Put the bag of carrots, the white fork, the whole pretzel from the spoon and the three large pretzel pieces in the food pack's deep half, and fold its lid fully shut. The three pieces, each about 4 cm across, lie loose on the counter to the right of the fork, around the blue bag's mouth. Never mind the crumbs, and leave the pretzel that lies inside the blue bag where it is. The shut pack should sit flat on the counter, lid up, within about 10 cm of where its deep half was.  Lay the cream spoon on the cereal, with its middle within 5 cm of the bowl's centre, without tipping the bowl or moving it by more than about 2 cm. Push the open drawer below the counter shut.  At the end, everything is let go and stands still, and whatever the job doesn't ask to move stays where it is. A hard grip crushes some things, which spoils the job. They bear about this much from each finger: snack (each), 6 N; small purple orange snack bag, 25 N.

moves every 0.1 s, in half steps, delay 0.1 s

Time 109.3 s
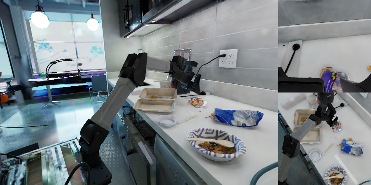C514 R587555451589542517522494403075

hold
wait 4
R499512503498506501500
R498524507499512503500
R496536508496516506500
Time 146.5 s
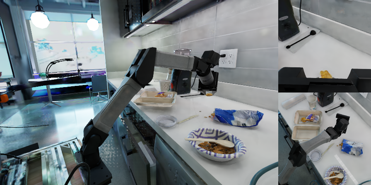C514 R596554433555546569582486444035

R426400548506508498500
R414384550507510496500
R410382545508510497500
R412404534506512500500
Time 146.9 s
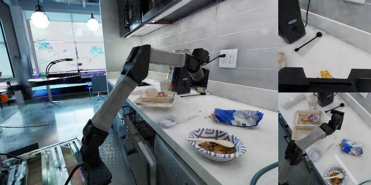C514 R585546444555546570582487444035

R418440526502512506500
R417474524498512511500
R414486527496512514500
R410484528496510514500
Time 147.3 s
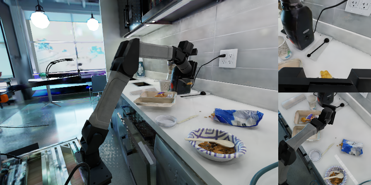C514 R573542451557547568580489441035

R408474527498510511500
R411464524499510509500
R413460523500510506500
R413462523500510506500
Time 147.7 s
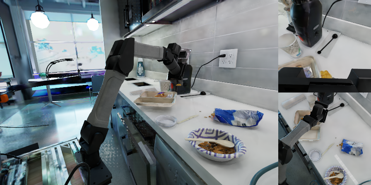C514 R560543460555551566579492440035

R412468521500508506500
R412472521498508507500
R414474521498508507500
R416472520499508504500
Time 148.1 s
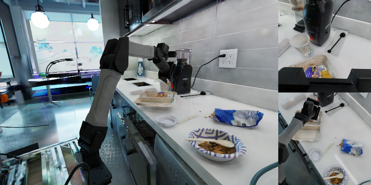C514 R547543468554553565579494439035

R416470520499508504500
R416468520501508504500
R418466519501508504500
R424482519497506503500
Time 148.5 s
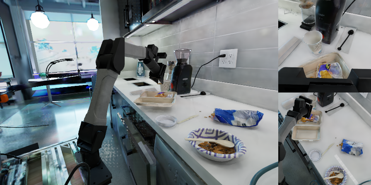C514 R534544476554554564578496438035

R430498519495502504500
R441510520493498504500
R463536515489498506500
R480562509484500508500
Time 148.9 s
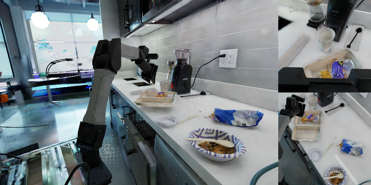C514 R523545481552555565580496440035

R492582507480500509500
R495578504480500509500
R494564502482500508500
R492546503487500506500
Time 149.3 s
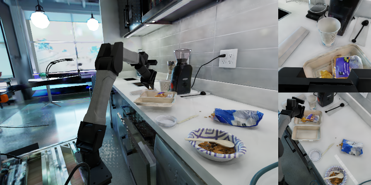C514 R522557482550563560580494440035

R495532504489500504500
R495524504491500503500
R497522503492500503500
R496512501494500502500
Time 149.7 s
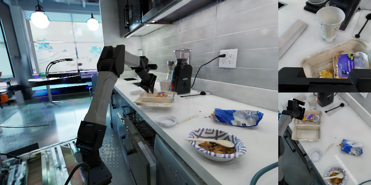C514 R521562483549566558580493441035

R498510501495500504500
R497514499495500504500
R497518499493498504500
R497520499493498504500
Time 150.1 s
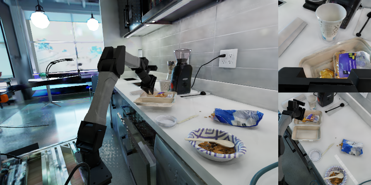C514 R521564483548566557580493441035

R497518499492498503500
R497514499492498503500
R497508499494498502500
R497504499
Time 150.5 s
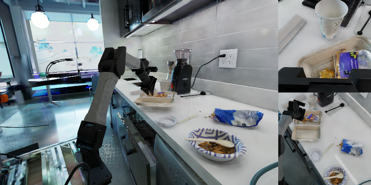C514 R521566483548567556580492441035

hold
R497502499496498501509
R497500499496498501509
R497500499496500501505
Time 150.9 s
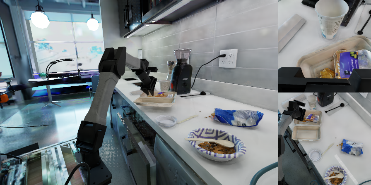C514 R521566483548568555580492441045

hold
hold
hold
hold
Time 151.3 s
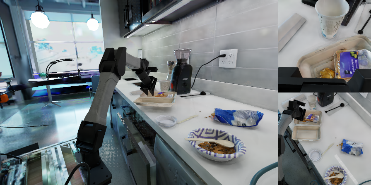C514 R521566483547569555580492441043

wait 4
R499468498508500497500
R499438496513500496500
R498416494525508498500
R497394491539518502500
R496374489550524504500
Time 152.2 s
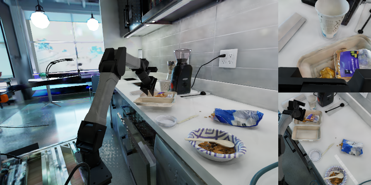C514 R520565482548569555579494439043

R499362490557528506500
R502364487561530507500
R501376478560532509500
R498398456558534514500
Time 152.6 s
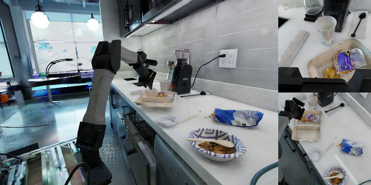C514 R518551480552558563571511431043

R500408443556536517500
R499424429553536518500
R498432425553536520500
R497442423555536519500
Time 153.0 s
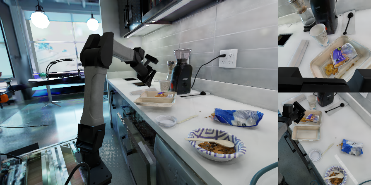C514 R515546469557552564557531424043

R495448422555536519500
R495450423556534517531
R496450425558534516531
R496450425560534516519
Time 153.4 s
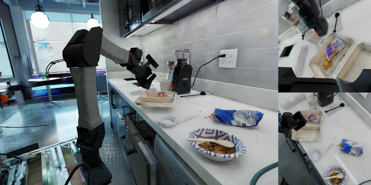C514 R513545456562547563539551423076

R496450425560532516500
R494452426561532513500
R494454426561530513500
R494458426561528513500
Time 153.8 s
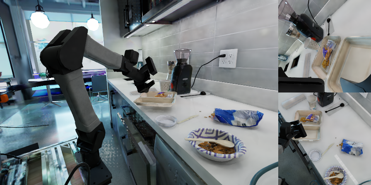C514 R510544445567539563522570432075

R495460428561528511500
R495462428563526511500
R492464427562524509500
R492464427564524508500
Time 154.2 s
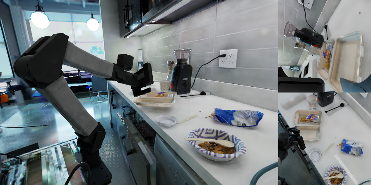C514 R508543434573530562509585448075

R492464427563522506500
R496478425561522505500
R500490420556524502500
R515520444532520508500
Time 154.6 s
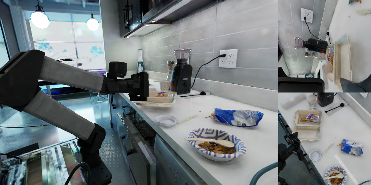C514 R507543423579518559500596470075

R524534471514516510500
R530540490502512512500
R519534494501508508500
R517532494498506507500
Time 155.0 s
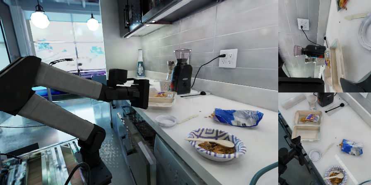C514 R510550420581524553491595470075

R516520497499506504500
R516522499497506505500
R515514499499504504500
R515500499503504501500
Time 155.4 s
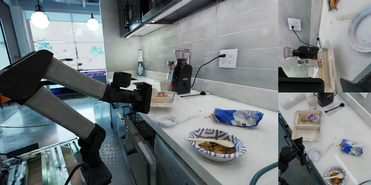C514 R511557420580532551486593465075

R517492501504504501500
R516488503506504498500
R516484503506504498500
R513484502508504497500
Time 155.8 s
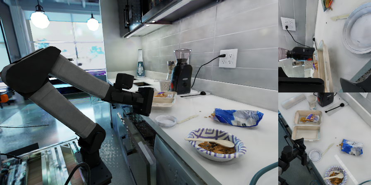C514 R513561421579536549482591461075

R513476502509504495500
R513472500509504495500
R510468499511504494500
R510468499511504494500
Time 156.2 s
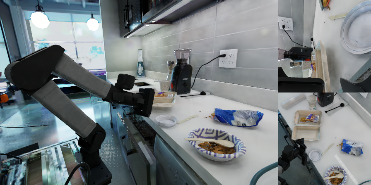C514 R513561421579537548482590461075

R509474497511504494500
R509474497511504494500
R508474497509502495500
R504478499509502495500
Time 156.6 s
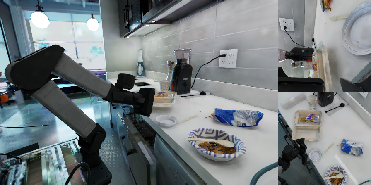C514 R514560421580536548481591463075

R502480499507500496500
R501484502505500496500
R500492500
R498500501
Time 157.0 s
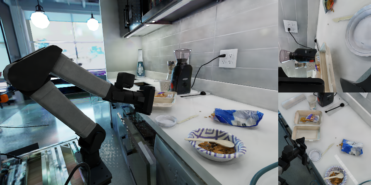C514 R515558421581533548483592465075

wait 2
R499522503493498504500
R501542504489498510500
R501550510487498511500
R503554516485496513500
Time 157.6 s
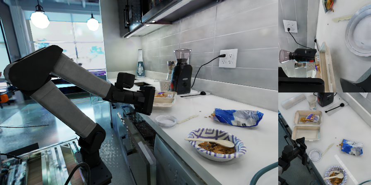C514 R515561421580536548481591463075

R503540522487496511500
R505524528490494508500
R506514542492492507500
R503516552492490507500
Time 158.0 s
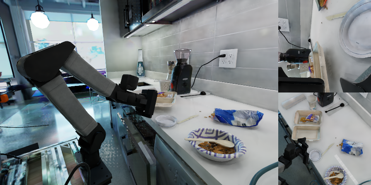C514 R516564424578542546477588459075

R503516558492490507500
R503516558492490507500
R505516558493490504500
R504516556491490505500
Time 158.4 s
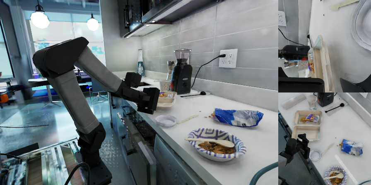C514 R518564433575544549478587456075

R498496537498492501500
R493474517505494496500
R491454503510496492500
R489432499515496489500
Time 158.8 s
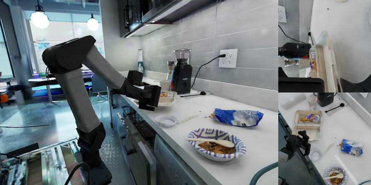C514 R518561437575543551480588457075

R487420498516496486500
R487420498516496486500
R490450501509496490500
R493478504503498497500
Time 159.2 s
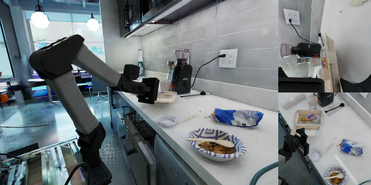C514 R518548436577531555487593466075

R494498506
R494504506
R494504506
R493504504
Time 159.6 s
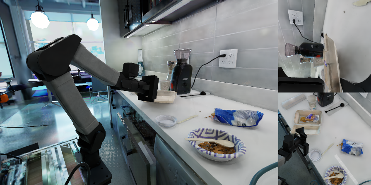C514 R518547437577530556488593467075

R495504504
R498506501
R500508500
R499508498
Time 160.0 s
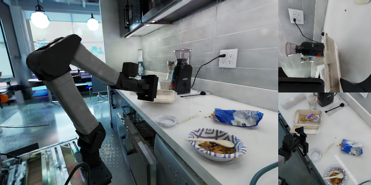C514 R517547437577530556488594467075

R499508498
R499508498
R499508498
R500506500
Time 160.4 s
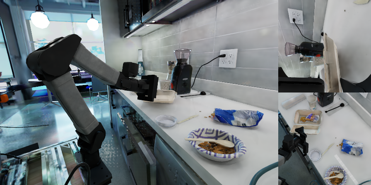C514 R517547437577531556487593466075

R500504500
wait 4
R501480510505498496500
R504458518508496493500
R512442540510494492500
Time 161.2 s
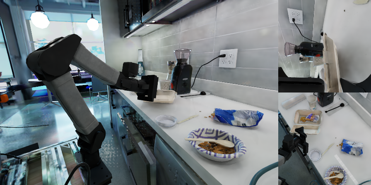C514 R517546438577530556488594467075

R519436561510494492500
R521440580508492493500
R520444584508492493500
R523454581507492496500
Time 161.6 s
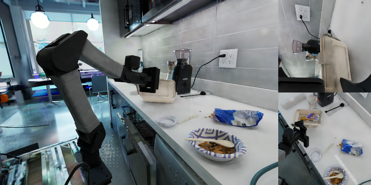C514 R520535450576524561493595471075

R525462580505494496500
R519478563503494497500
R518494566498494501500
R520506571491494505500
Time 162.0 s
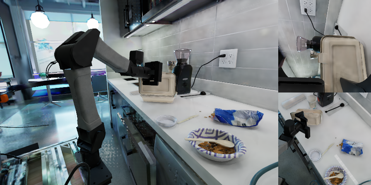C514 R524529461575521563495596474075

R518508566491494505500
R518526566484494510500
R517544564479494513500
R515548558479496513500
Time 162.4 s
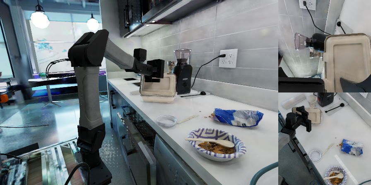C514 R528528473573525564494595470075

R513564559475494515500
R510572556473494515500
R512568553475496515500
R508572542475496515500
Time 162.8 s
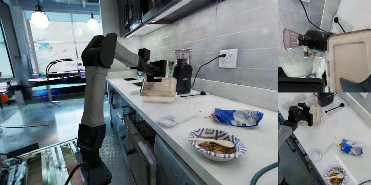C514 R531534483570534563489592462075

R503570528479496513500
R503564522482498510500
R504558518484498510500
R501552516486498509500
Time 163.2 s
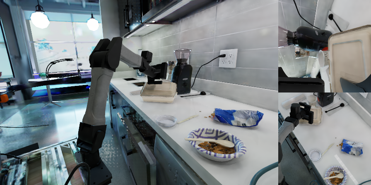C514 R531540487567542560486588455075

R502540512489498506500
R501538508491498505500
R500538506493498504500
R500540506493498504500
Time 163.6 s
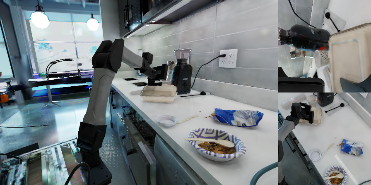C514 R532543488567545559484586452075

R501542508493498504500
R501540508493498504500
R500536506495498504500
R500528506
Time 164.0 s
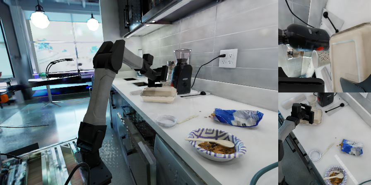C514 R532546488566547559483585450075

R499522504
R499520504
R499522504
R499520504
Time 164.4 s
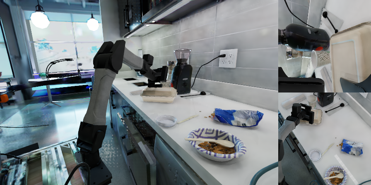C514 R532546488566547558483585450075

R499520504
R499514504
R499512504
R499512503
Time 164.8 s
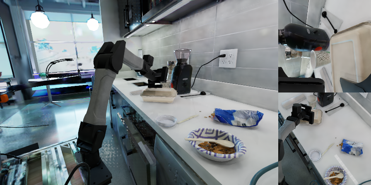C514 R532547488566547558483585450074

R501512502
R500512500
R500512500
R499512498
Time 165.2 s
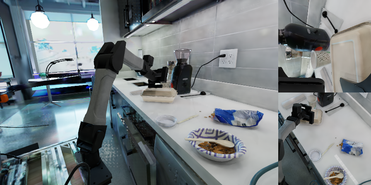C514 R532547489566547559484585450074

R499512498
R499512496
R499512498
R499510496
R496480493502500499500
R492450488507500496500
R473420475507496489460
R452390465509494482460
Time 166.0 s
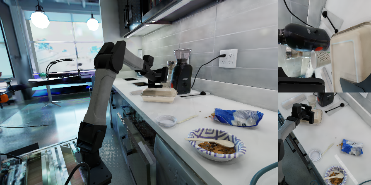C514 R532548489566547559484585450061

R426390455502490476460
R408384453500486468462
R409394455497486467484
R418414450493490467500
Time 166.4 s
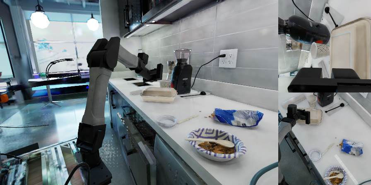C514 R518542485563546563495583444000

R425434445489492466500
R430446443487494467500
R430444443487494467500
R430438443489494466500
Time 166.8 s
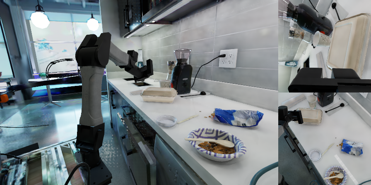C514 R505542481562546564510576436000

R434436442489496468500
R433436440489496468500
R433440440489496468500
R437446439489496468500
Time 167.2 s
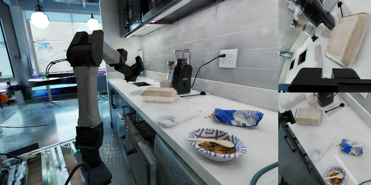C514 R492541476562544564525567430000

R437452439487496468500
R439456438487496468500
R446456440488496470500
R451476443487496468500
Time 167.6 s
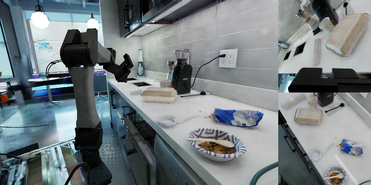C514 R478541472562544565539554426000

R457492447487494467500
R472494455490496470500
R489506468492496471500
R504512482499498473500
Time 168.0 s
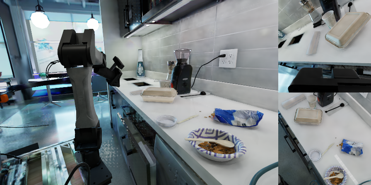C514 R469548467562545564552538423000

R506528494499496473500
R505504503508498478500
R503506516510496480500
R504514520510494480500
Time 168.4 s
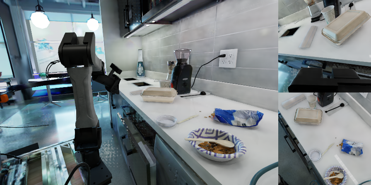C514 R469558465564544563558526423000

R505532521508492478500
R504518518507494483500
R503516520509494482500
R500512525511492482500
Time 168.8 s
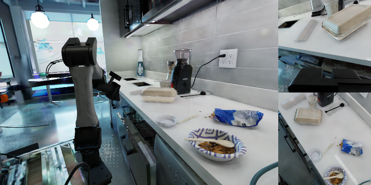C514 R469569466563544564564515425000

R499528528510492480500
R501518521509494482500
R503518520509494482500
R503512527511494482500
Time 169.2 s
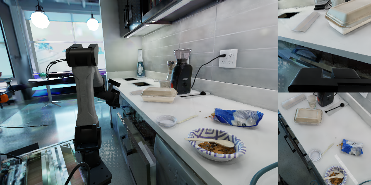C514 R469581467562544565570505429000

R500524532510492480500
R499512523511494484500
R501516521509494482500
R501514527511494482500
